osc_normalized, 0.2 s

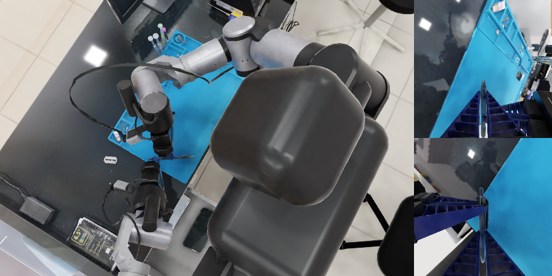R 276 40 62, -30 43 -85, 49 -70 -53, 10. L 309 73 58, 41 -57 -71, 41 -58 70, 11. Camera 117 88 1089, 9 -15 -99, -87 -50 0

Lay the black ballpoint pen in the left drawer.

[0.000, 0.000, 0.000, 0.000, 0.000, 0.000, 0.94, 0.000, -0.006, 0.000, -0.013, 0.001, 0.000, 0.91]
